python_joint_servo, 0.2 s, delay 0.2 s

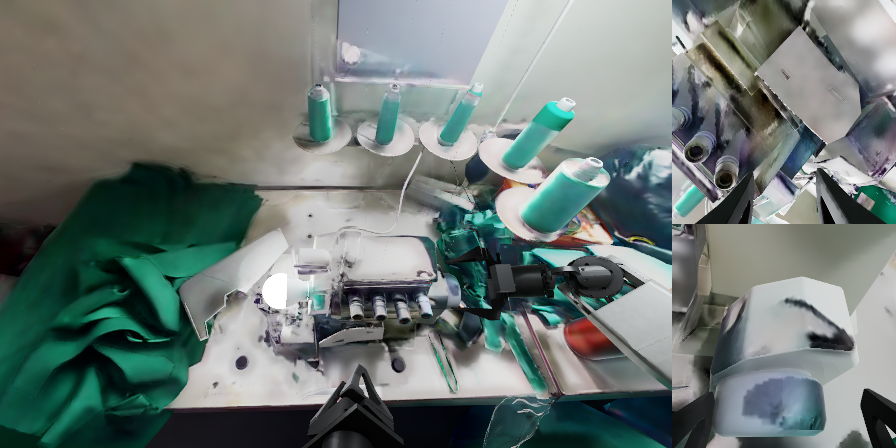R joints -25 -40 38 77 -7 9 58, 618 -153 112, 17 81 -56, 96 0 28, 89. L joints 24 50 -66 -128 -77 32 60, 447 74 190, 74 -17 -66, -43 62 -65, 37. Camera 426 116 619, 56 -5 -83, -2 -100 4
right.servo_j([-0.444, -0.692, 0.669, 1.343, -0.128, 0.154, 1.017])
right.gripper.move(0.089)
left.servo_j([0.410, 0.868, -1.143, -2.232, -1.338, 0.557, 1.042])
left.gripper.move(0.037)

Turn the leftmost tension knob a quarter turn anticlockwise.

right.servo_j([-0.246, -0.777, 0.621, 1.517, 0.204, 0.429, 0.550])
right.gripper.move(0.090)
left.servo_j([0.470, 0.865, -1.223, -2.210, -1.666, 0.449, 1.026])
left.gripper.move(0.038)
